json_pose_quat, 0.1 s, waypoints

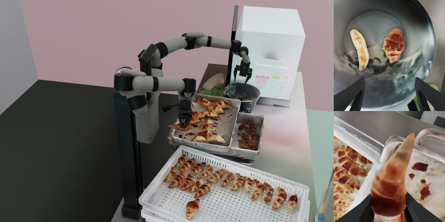R 289 -215 337, 2 -29 -96, -31 91 -28, 33. L 508 393 288, -12 -15 -98, -99 -1 13, 62. Base. Camera 566 -1492 1318, -22 79 -56, 96 27 0
{"right": {"position": [0.289, -0.215, 0.337], "rotation": [0.013, 0.155, -0.977, 0.146], "gripper": 0.033}, "left": {"position": [0.508, 0.393, 0.288], "rotation": [0.098, 0.709, -0.698, 0.010], "gripper": 0.062}, "base": [0.000, 0.000, 0.000]}

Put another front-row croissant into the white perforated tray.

{"right": {"position": [0.289, -0.216, 0.337], "rotation": [0.009, 0.156, -0.977, 0.145], "gripper": 0.032}, "left": {"position": [0.508, 0.394, 0.288], "rotation": [0.097, 0.709, -0.698, 0.008], "gripper": 0.064}}
